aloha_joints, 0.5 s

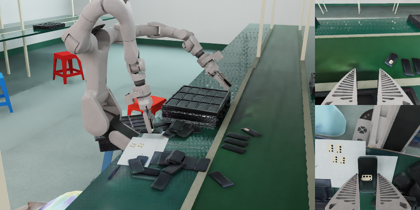R joints 57 -6 -157 -142 -1 -10 20, 352 -105 59, 22 3 -98, -19 98 -1, 49. L joints -2 80 88 -110 -112 37 35, 675 336 194, 71 -4 -70, -6 -100 0, 60. Camera 953 -1671 799, -32 88 -34, 94 34 0
[-0.027, 1.396, 1.543, -1.925, -1.955, 0.647, 0.604, 0.50, 1.002, -0.113, -2.743, -2.480, -0.016, -0.170, 0.344, 0.41]

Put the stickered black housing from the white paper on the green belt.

[-0.027, 1.396, 1.543, -1.925, -1.955, 0.647, 0.604, 0.50, 0.967, -0.155, -2.792, -2.313, -0.069, -0.093, 0.352, 0.37]
